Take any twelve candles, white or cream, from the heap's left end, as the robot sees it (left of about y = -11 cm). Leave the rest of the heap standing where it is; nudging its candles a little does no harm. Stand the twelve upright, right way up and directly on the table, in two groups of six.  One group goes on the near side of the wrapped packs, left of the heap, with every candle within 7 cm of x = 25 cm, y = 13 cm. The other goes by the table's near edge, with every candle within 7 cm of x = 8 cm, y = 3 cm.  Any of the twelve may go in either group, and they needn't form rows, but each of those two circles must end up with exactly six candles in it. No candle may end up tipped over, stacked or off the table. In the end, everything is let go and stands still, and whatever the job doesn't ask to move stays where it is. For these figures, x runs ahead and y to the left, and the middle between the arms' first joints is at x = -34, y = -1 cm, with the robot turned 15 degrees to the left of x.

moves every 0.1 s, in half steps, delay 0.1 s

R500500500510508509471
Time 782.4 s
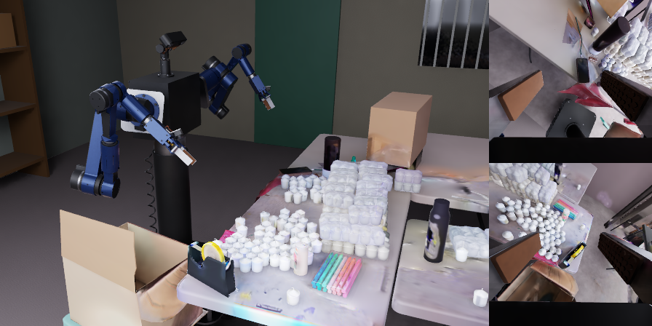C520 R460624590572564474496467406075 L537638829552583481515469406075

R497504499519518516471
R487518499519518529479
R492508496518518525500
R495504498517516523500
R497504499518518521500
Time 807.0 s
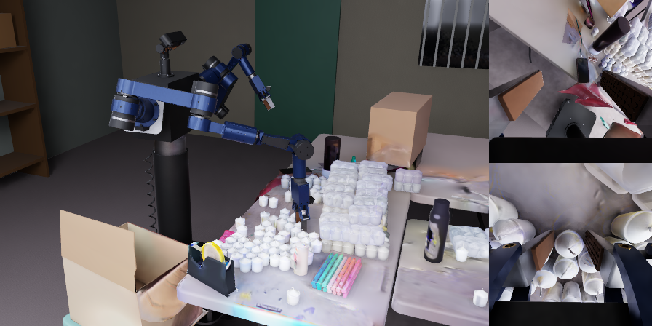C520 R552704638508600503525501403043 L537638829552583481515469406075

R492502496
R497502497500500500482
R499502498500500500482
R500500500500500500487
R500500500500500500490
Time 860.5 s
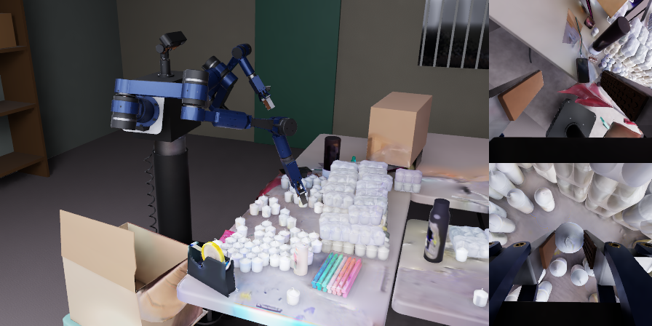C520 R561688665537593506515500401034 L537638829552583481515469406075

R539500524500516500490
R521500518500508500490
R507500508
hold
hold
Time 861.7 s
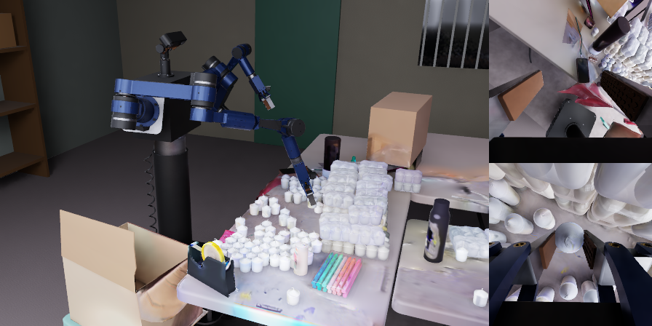C520 R567693669537593503508500400034 L537638829552583481515469406075

R507526502
R505526502
R507526502
R507528502
R505528502
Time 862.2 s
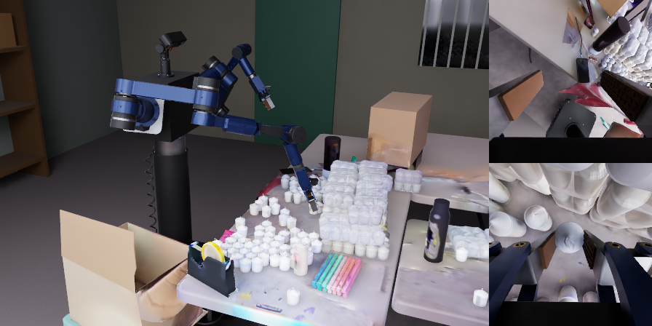C520 R569699669537593503508500400034 L537638829552583481515469406075

R503524503
R503518501
R503514501
R503510501
R501506502499500498516
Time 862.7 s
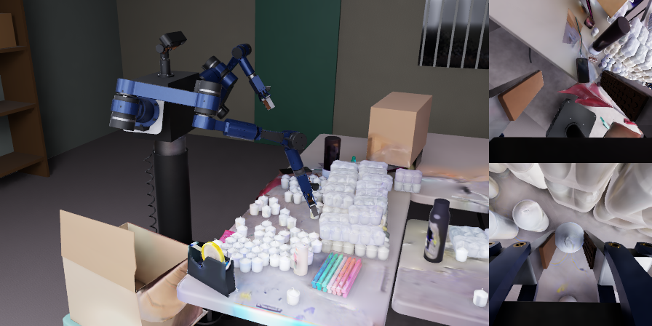C520 R570704669537593503508500400034 L537638829552583481515469406075

R500502500499500498516
R499502498500500500513
R500500500
hold
hold
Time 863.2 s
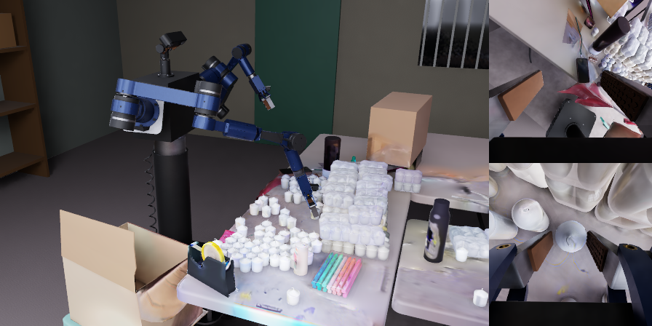C520 R570704669538593503508500400048 L537638829552583481515469406075

hold
R496466500
R489432500
R474420495
R459424492
R474456493
R496486495
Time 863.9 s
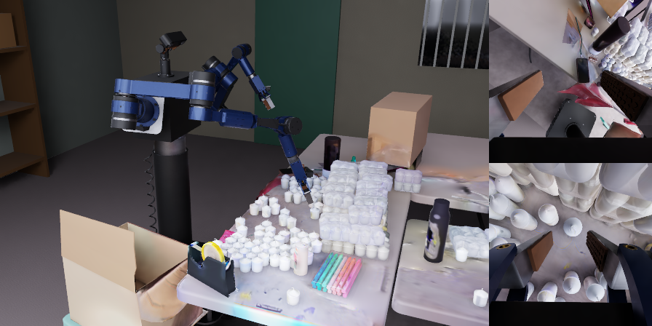C520 R564688669538592503508500400048 L537638829552583481515469406075

hold
hold
hold
R497502499500498500500
R489504498499490503500
R476506494500480504500
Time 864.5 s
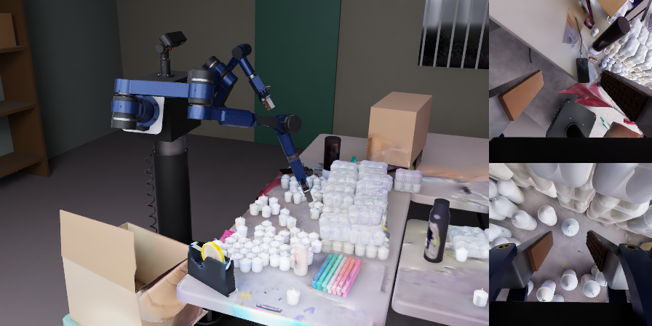C520 R563688669538593504510500401048 L537638829552583481515469406075

R467508491500472504500
R457510488499466503500
R450510487501462502500
R448508485501460502500
R446506486503460501500
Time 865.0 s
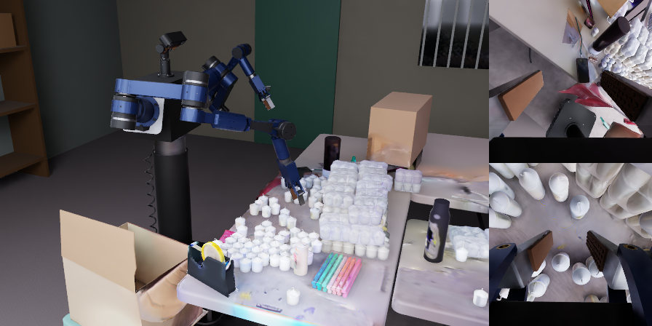C520 R552691667532594514541500409048 L537638829552583481515469406075

R445504489502462499500
R449502489501468497500
R456498491501472497500
R467498493501480497500
R482500496502488499500
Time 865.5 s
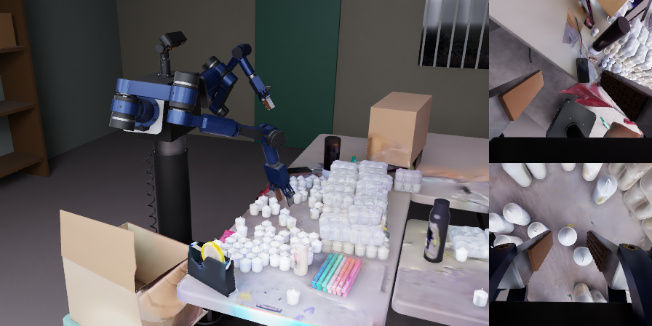C520 R539691665527593525569500427048 L537638829552583481515469406075

R492500496
hold
hold
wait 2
R503510503
R508522504
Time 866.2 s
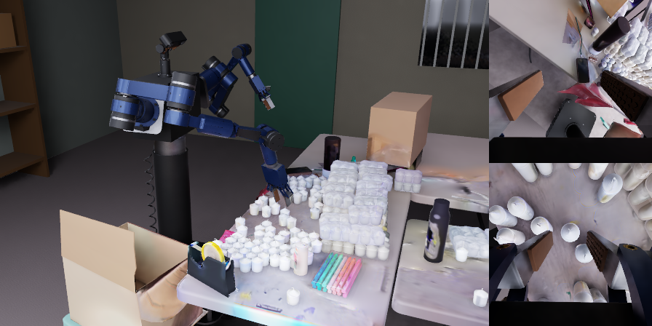C520 R538691665526593526570500429048 L537638829552583481515469406075

R507526502
R505526507
R505526507
R505528507
R505528507
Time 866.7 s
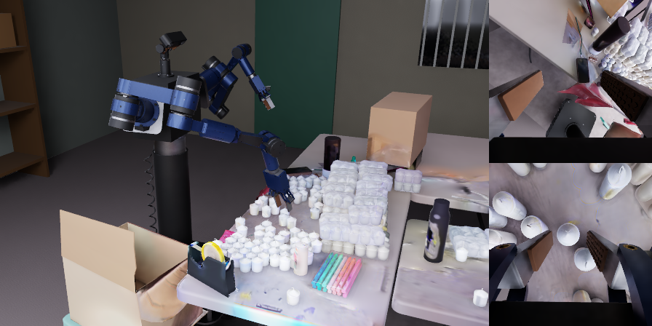C520 R540698666526593526570500429048 L537638829552583481515469406075

R504528505
R502522506
R501518504
R501512502
R500508500
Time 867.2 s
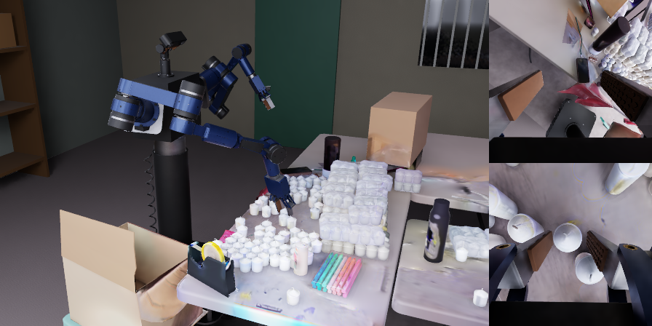C520 R540704667526593526570501429048 L537638829552583481515469406075

R500504500500500500477
R500502500500500500477
R500500500500500500484
R500500500500500500490
R500500500500500500490
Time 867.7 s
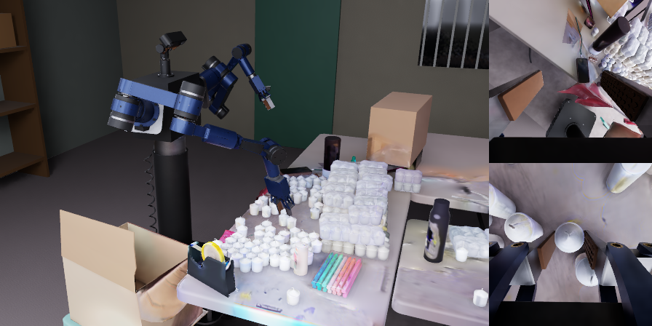C520 R541704667526593526570500429036 L537638829552583481515469406075

R500500500500500500490
R503466503
R506432504
R529420519
R549424529
R532456522
R510486509
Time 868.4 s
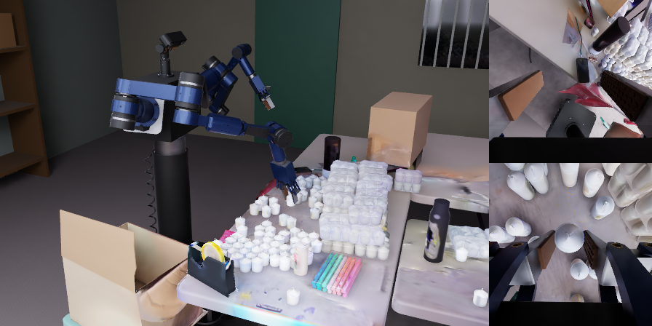C520 R547688672527593527570500429036 L537638829552583481515469406075

hold
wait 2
R501500502500504500490
R508502504500510500490
R516504509499516503490
R523504515499524503490
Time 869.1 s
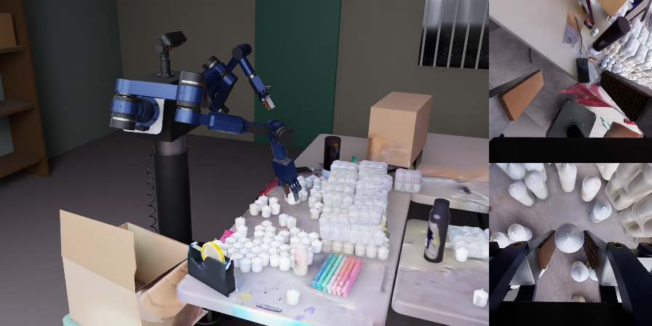C520 R549689672528593524565501424036 L537638829552583481515469406075

R527502520499530503490
R532502522498532501490
R533500526498534501490
R531498527500536500490
R531498525499534498490
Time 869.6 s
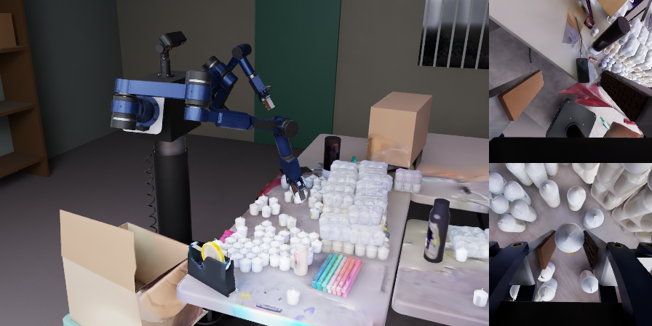C520 R557689677532594514538501407036 L537638829552583481515469406075

R527496522499530496490
R523496521500526496490
R517496517501520497490
R511498511499512498490
R504498505
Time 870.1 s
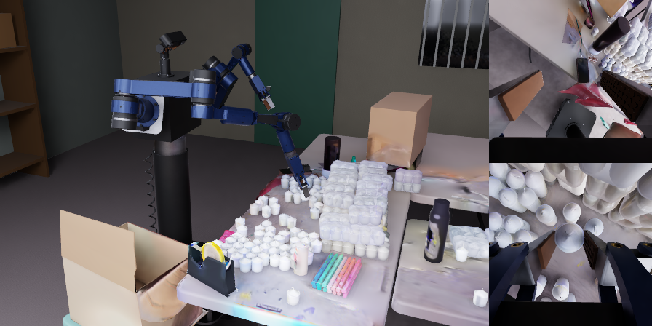C520 R562688681536593507518500402036 L537638829552583481515469406075

hold
hold
hold
hold
hold
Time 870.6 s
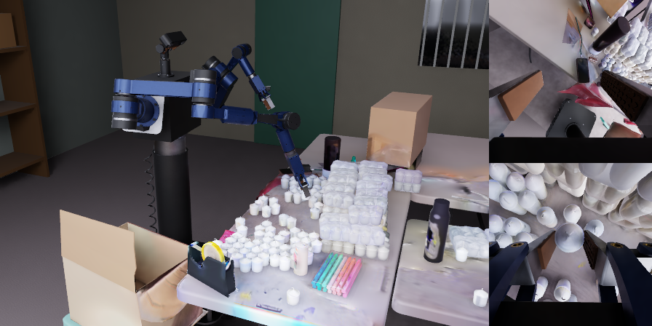C520 R563688681537593506517500401036 L537638829552583481515469406075

hold
R504512500502502499490
R506522504
R506526504
R506526504
R506528504
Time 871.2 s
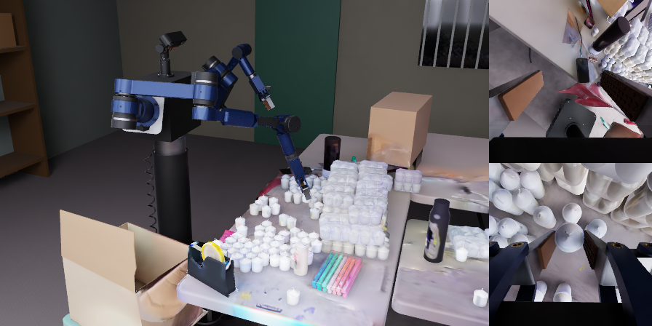C520 R564693681537593506516500401036 L537638829552583481515469406075

R506528504
R504528505
R503526503
R505526502
R506526504
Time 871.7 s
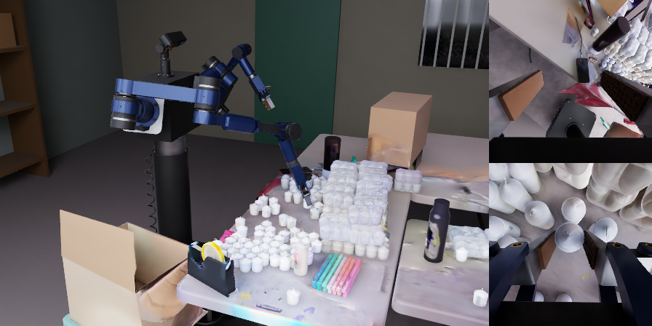C520 R565700682537593506516500401036 L537638829552583481515469406075

R504524505
R501520504
R501514502
R501510502
R501506502500500500514
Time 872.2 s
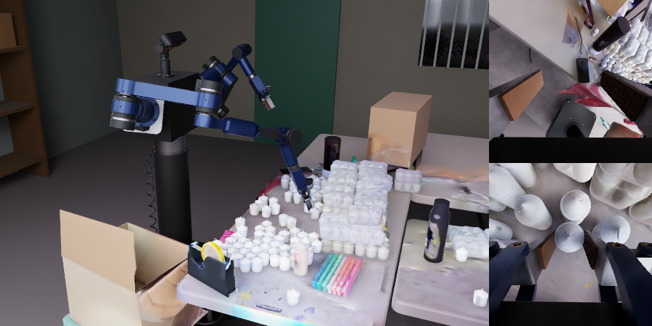C520 R566704683537593506516500401036 L537638829552583481515469406075

R500502500500500500513
R500502500501500502511
hold
hold
hold
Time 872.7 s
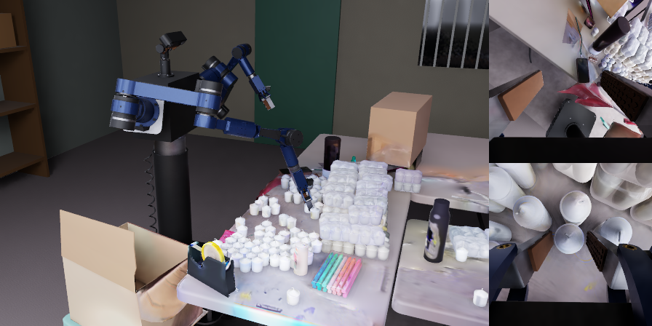C520 R567704683537593507516501401047 L537638829552583481515469406075

hold
R496466500
R489432500
R480420482
R470424466
R484456474
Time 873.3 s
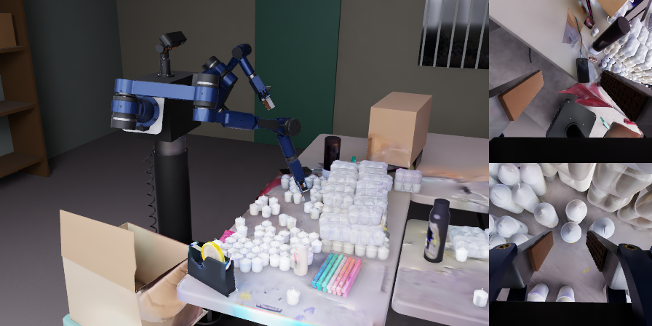C520 R562690681536593507516501401047 L537638829552583481515469406075

R499486492
hold
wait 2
R496502495
R486504484500508500500
R470508471499518503500
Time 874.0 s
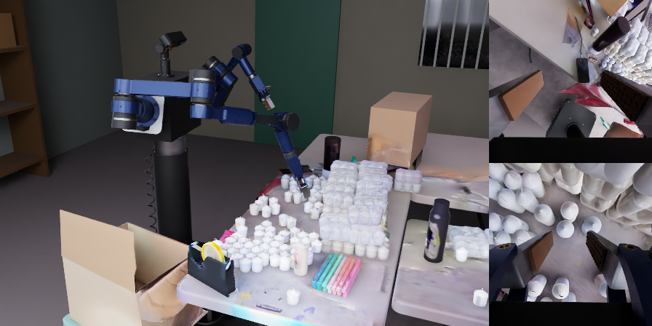C520 R560689679537593506513501401047 L537638829552583481515469406075

R457510458500524504500
R450510450500528504500
R444508442499530503500
R444506440497532499500
R444504442497532499500
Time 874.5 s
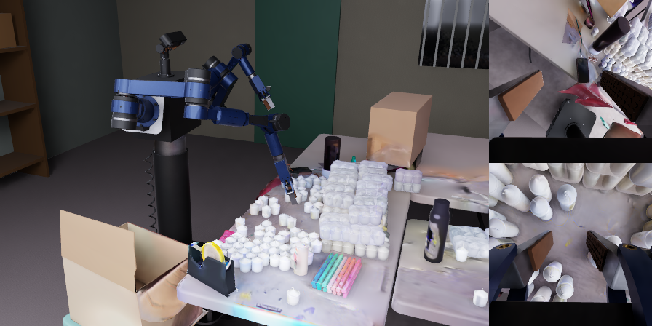C520 R547691666535594496486501401047 L537638829552583481515469406075

R448502447499530498500
R455500455499526496500
R466498466499518496500
R480498480499510498500
R494498489
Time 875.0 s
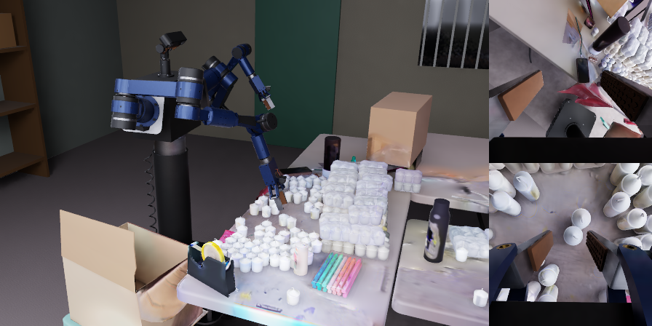C520 R536691656535593488466501406047 L537638829552583481515469406075

hold
hold
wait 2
R499512498
R501524497
R501528497
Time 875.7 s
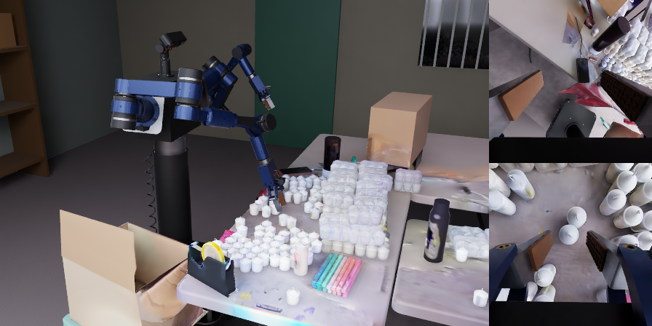C520 R536693654535593487465500406047 L537638829552583481515469406075

R501528497
R502528499
R502528499
R502528499
R502528499
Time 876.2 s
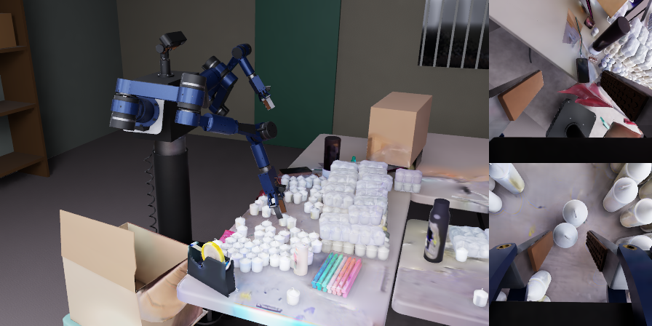C520 R537700654535593487465500406048 L537638829552583481515469406075

R506520498
R507516495
R506510498
R504508500
R502504499500500500476
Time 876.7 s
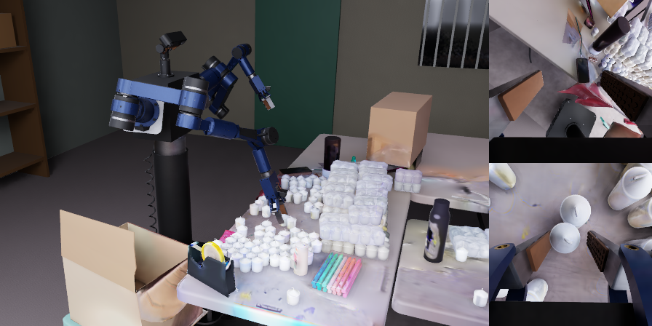C520 R538704653535593487465500406049 L537638829552583481515469406075

R500500500500500500476
R500500500500500500484
R500500500500500500490
R500500500500500500490
R500500500500500500490
R498466505
R497432510
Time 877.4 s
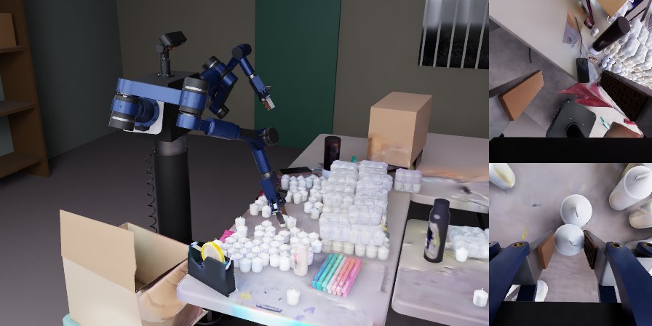C520 R538703654535593487465500406036 L537638829552583481515469406075

R515420529
R530424546
R520456535
R506486511
hold
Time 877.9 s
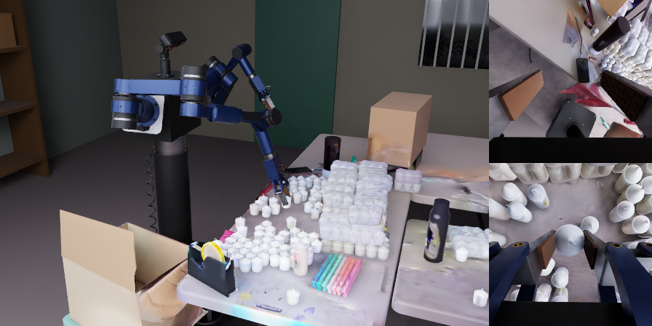C520 R541688661535593487465500406036 L537638829552583481515469406075

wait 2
R503502507500496500490
R514502525500488500490
R524502549501478502490
R531502567501468502490
R535502577501464502490
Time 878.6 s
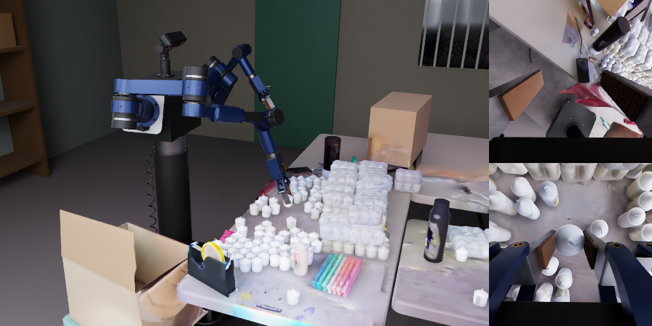C520 R545689666535593491477499403036 L537638829552583481515469406075

R536500579500464500490
R532498574501466497490
R524498559501474497490
R516498537499484498490
R506498517
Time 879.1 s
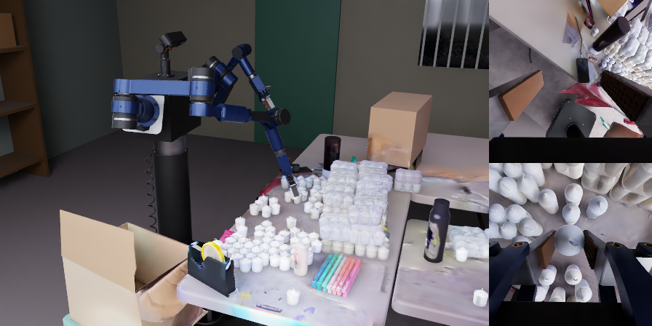C520 R553689684537593502507500400036 L537638829552583481515469406075

hold
hold
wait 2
R503512501501502502490
R505522502
R506526504
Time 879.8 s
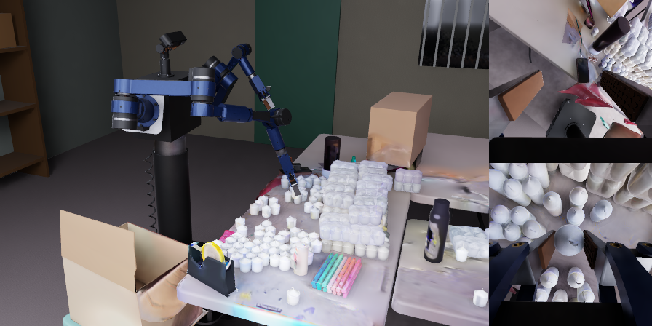C520 R554690685537593503507500400036 L537638829552583481515469406075

R506526504
R505528502
R505528502
R505526502
R504526505
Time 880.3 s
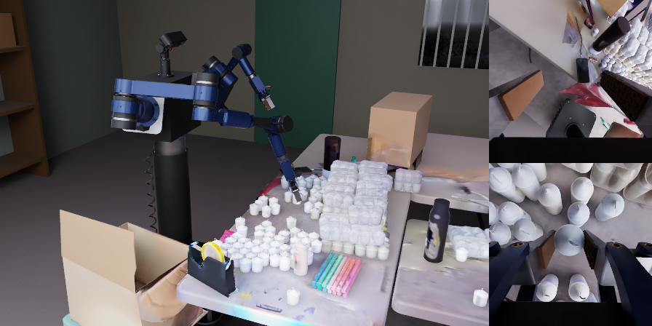C520 R556697686537593503507500400036 L537638829552583481515469406075

R504528505
R505528502
R503522503
R503518503
R503514501
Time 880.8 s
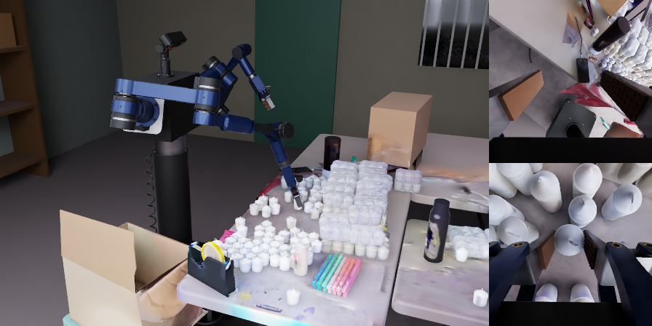C520 R557702687537593503507500400036 L537638829552583481515469406075

R500512500
R501506502500500500514
R500502500500500500514
R500500500500500500512
hold
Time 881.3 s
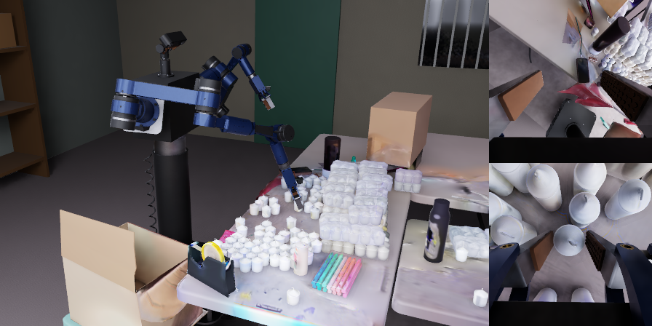C520 R557704687537593503507500400046 L537638829552583481515469406075

hold
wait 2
R494466500
R489432500
R490426478
R487436460
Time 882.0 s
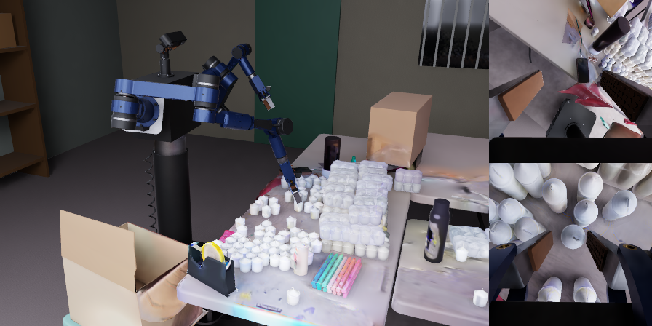C520 R555694687537593503508500400047 L537638829552583481515469406075

R493464470
R500488489
hold
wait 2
R498502484
R490504440500496500500
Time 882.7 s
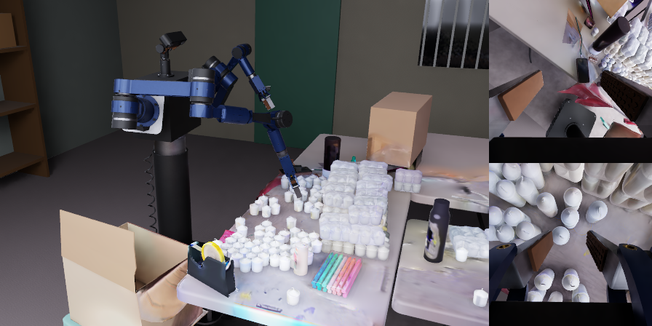C520 R554690683537593503508500400047 L537638829552583481515469406075

R478506389500492500500
R462506358500492500500
R451504356500492500500
R450502378500494500500
R464502420
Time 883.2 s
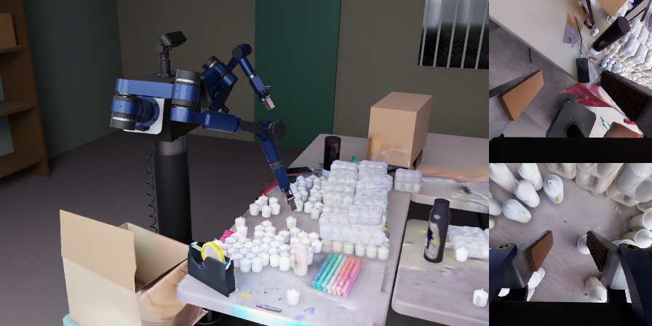C520 R544691651536593506516500401047 L537638829552583481515469406075

R485502465
R497500493
hold
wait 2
R502510506499498498500
R505520513
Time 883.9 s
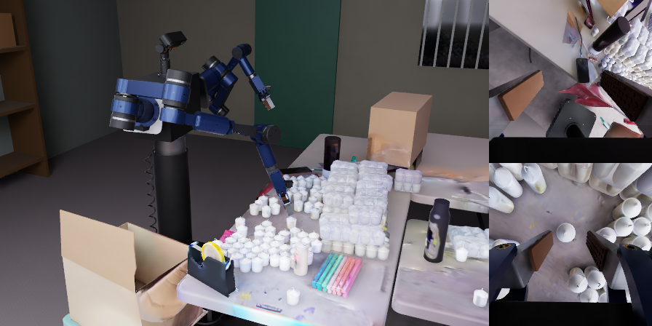C520 R542691646537593506516500401047 L537638829552583481515469406075

R506526511
R507526506
R508528504
R507528502
R505528502
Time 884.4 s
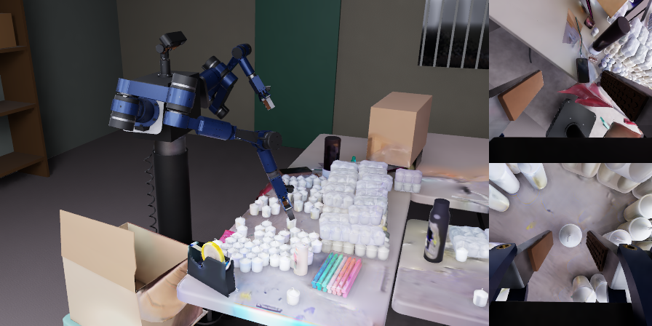C520 R544699648537593506516500401047 L537638829552583481515469406075

R505528502
R504524500
R503518501
R503512501
R501508502
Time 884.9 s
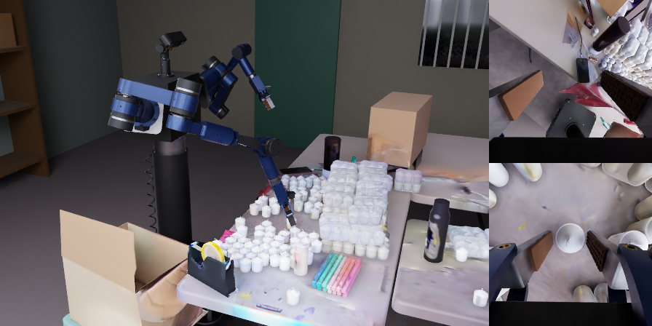C520 R545704649537593506516500401048 L537638829552583481515469406075

R500504500500500500477
R500500500500500500477
R500500500500500500485
R500500500500500500492
R500500500500500500492
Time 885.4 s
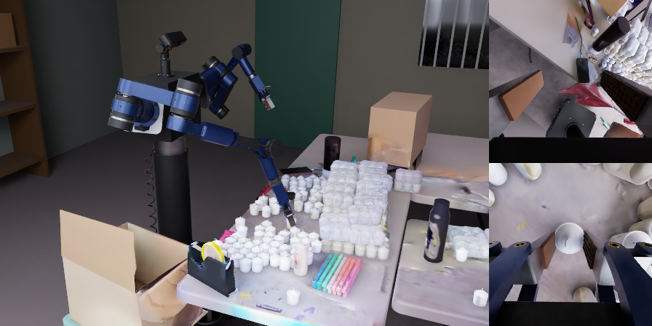C520 R545704649537593506516500401034 L537638829552583481515469406075

R500500500500500500492
R501466502
R504432505
R521420527
R530424546
R520456535
R507486512
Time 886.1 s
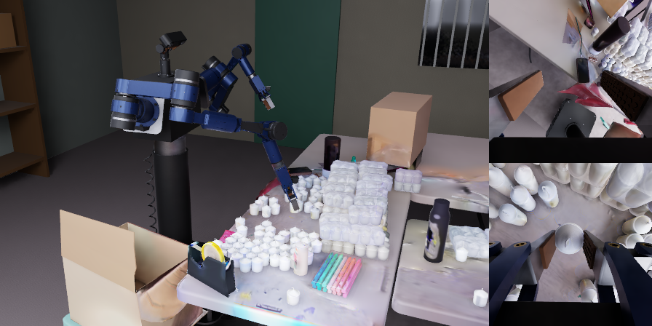C520 R549689655537593506517500401034 L537638829552583481515469406075

hold
hold
R511500517
R531500559
R542500595
R530500587
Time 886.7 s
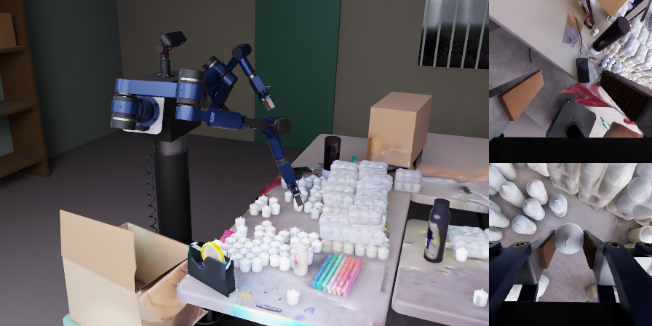C520 R555688666538592506516500401034 L537638829552583481515469406075

R512500543
R499500515
hold
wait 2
R503510501501502502490
R505522502
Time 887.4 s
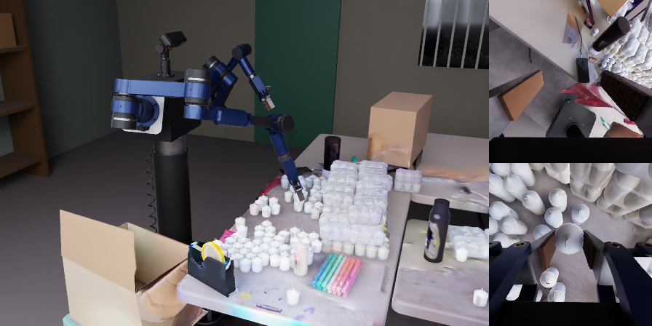C520 R556688672537593506517500401034 L537638829552583481515469406075

R507526506
R505526507
R504526505
R504528505
R504528505
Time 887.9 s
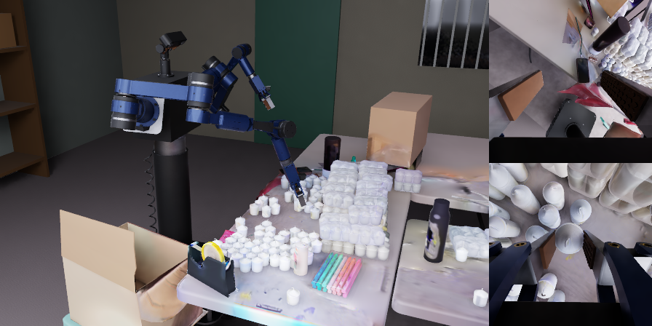C520 R558696672536593506515500401034 L537638829552583481515469406075

R504526505
R506526504
R507526506
R502522506
R501518504
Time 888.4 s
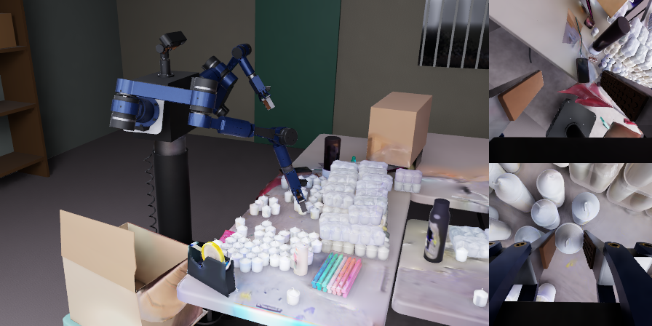C520 R559701673536593506515500401034 L537638829552583481515469406075

R501514502
R501512502
R501506502500498500514
R501502502500498500512
R500500500500500500510
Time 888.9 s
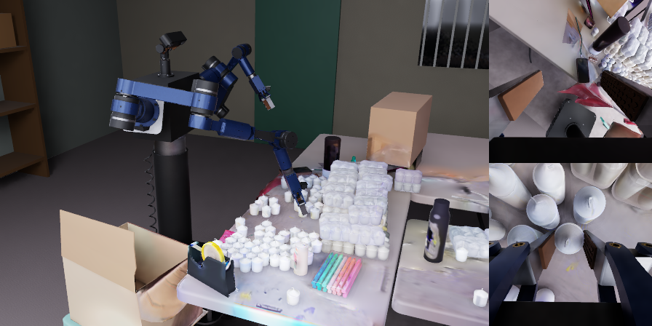C520 R559704673536593506516500401043 L537638829552583481515469406075

hold
hold
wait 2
R496466500
R489432500
R483414494500500500505
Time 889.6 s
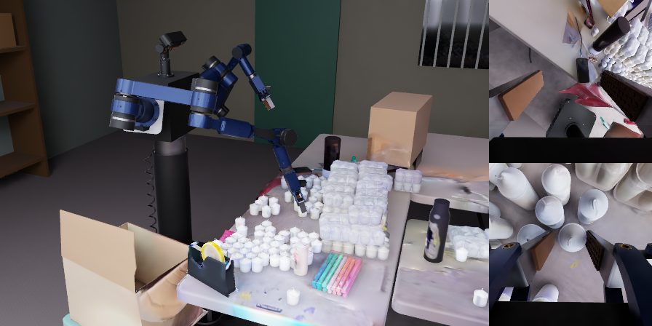C520 R558698675536593507517501401044 L537638829552583481515469406075

R473412491500500500505
R485448495
R499486496
hold
hold
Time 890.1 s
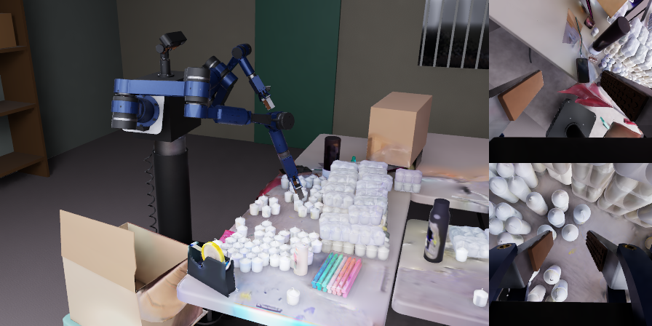C520 R555687673536593507517501401047 L537638829552583481515469406075

hold
R485480482
R472460464
R467444446
R461440442
R461438440
R461438440
